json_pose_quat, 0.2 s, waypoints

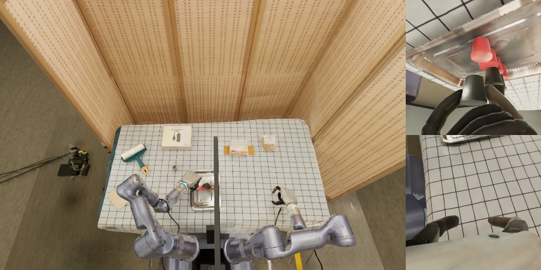R 277 -348 121, 13 63 -77, 98 -20 0, 42, tips -3 93 121, -16 127 141, -25 79 102, -36 78 79, -53 79 71. L 343 88 83, -29 -59 -76, 90 -44 0, 23, tips 32 94 112, 60 115 132, 54 76 86, 61 79 67, 72 81 52. Camera -83 13 1416, 50 3 -86, 3 -100 -2
{"right": {"position": [0.277, -0.348, 0.121], "rotation": [0.217, -0.729, -0.593, -0.264], "gripper": 0.042, "thumb": [-0.003, 0.093, 0.121], "index": [-0.016, 0.127, 0.141], "middle": [-0.025, 0.079, 0.102], "ring": [-0.036, 0.078, 0.079], "little": [-0.053, 0.079, 0.071]}, "left": {"position": [0.343, 0.088, 0.083], "rotation": [0.184, 0.795, 0.497, -0.295], "gripper": 0.023, "thumb": [0.032, 0.094, 0.112], "index": [0.060, 0.115, 0.132], "middle": [0.054, 0.076, 0.086], "ring": [0.061, 0.079, 0.067], "little": [0.072, 0.081, 0.052]}}

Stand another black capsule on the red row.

{"right": {"gripper": 0.048, "thumb": [-0.003, 0.093, 0.120]}, "left": {"position": [0.347, 0.078, 0.081], "rotation": [0.185, 0.793, 0.500, -0.294], "gripper": 0.007}}
